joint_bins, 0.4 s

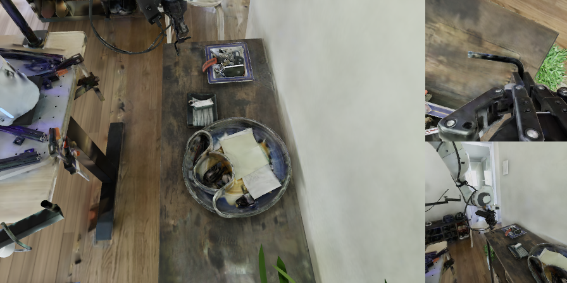R joints 8 22 12 -130 -11 153 6, 501 195 48, 2 0 -100, -37 93 -1, 7. Camera 564 -526 700, 3 45 -89, 100 -6 0

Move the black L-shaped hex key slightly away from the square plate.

129 127 127 127 129 128 128 0
